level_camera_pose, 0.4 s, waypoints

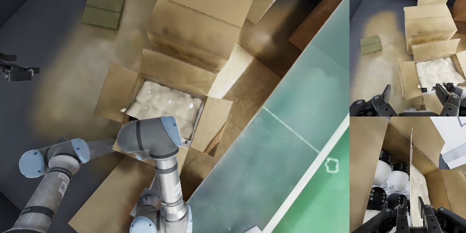R -136 1219 32, -39 53 75, 23 -74 64, 24. L -475 522 213, 23 89 40, 88 -1 -48, 88. Camera 952, 0 100 8, 100 0 0
R466805258461553575523426564024 L381631303523589540588499452088

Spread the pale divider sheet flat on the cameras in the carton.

R466805258461554575523427564025
